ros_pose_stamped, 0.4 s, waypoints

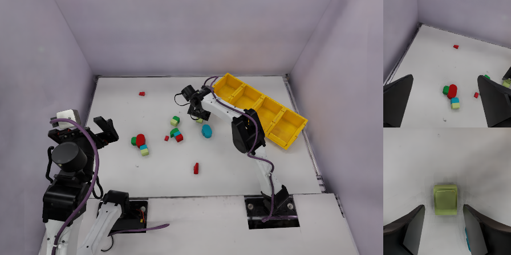R 450 -31 35, 48 -20 -85, -41 -91 -2, 53. L 191 327 368, 98 17 -11, 19 -97 18, 95. Camera -159 38 931, 51 -2 -86, -2 -100 1
right_pose: {position: {x: 0.4497, y: -0.0313, z: 0.0354}, orientation: {x: 0.941, y: -0.202, z: 0.266, w: 0.047}}
right_gripper: {position: 0.0525}
left_pose: {position: {x: 0.1911, y: 0.3265, z: 0.3684}, orientation: {x: 0.732, y: 0.130, z: 0.669, w: 0.002}}
left_gripper: {position: 0.0946}

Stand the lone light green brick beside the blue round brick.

right_pose: {position: {x: 0.4551, y: -0.0361, z: 0.0208}, orientation: {x: 0.941, y: -0.197, z: 0.268, w: 0.052}}
right_gripper: {position: 0.0516}
